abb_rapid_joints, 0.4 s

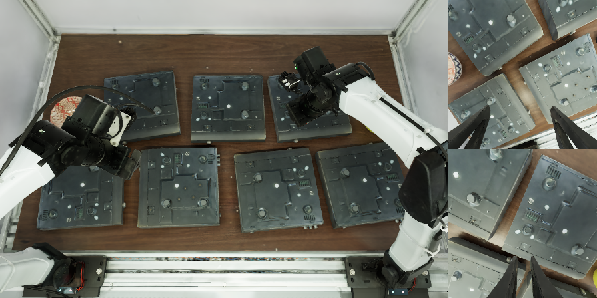R joints 27 116 95 -55 -3 -3, 392 -189 96, 20 14 -97, 51 -86 -2, 17. L joints -30 80 64 -56 -2 -4, 261 253 145, 28 -13 -95, -44 -90 0, 87. Camera -1 6 861, 36 0 -93, 0 -100 0
T_ROB_R: MoveAbsJ [27.2,116.0,95.0,-54.9,-3.0,-3.2], vmax, fine, tool0;
T_ROB_R: g_MoveTo 17.2;
T_ROB_L: MoveAbsJ [-30.4,79.6,63.8,-56.3,-1.5,-3.6], vmax, fine, tool0;
T_ROB_L: g_MoveTo 87.3;

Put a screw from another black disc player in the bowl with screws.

T_ROB_R: MoveAbsJ [35.0,122.6,104.1,-57.4,-0.9,0.4], vmax, fine, tool0;
T_ROB_R: g_MoveTo 18.5;
T_ROB_L: MoveAbsJ [-21.5,74.5,61.5,-59.1,-1.3,-3.3], vmax, fine, tool0;
T_ROB_L: g_MoveTo 88.2;
